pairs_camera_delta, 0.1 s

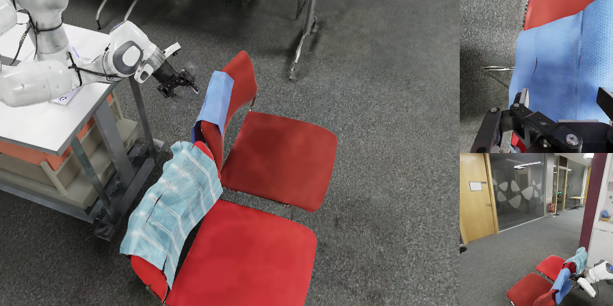R -149 -205 1362, 61 58 53, 77 -30 -56, 88. Camera 1705, 0 -60 -80

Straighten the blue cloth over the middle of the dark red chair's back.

position x=+14 y=+2 z=-20 rotation rx=-0.5 ry=+3.2 rz=-1.1
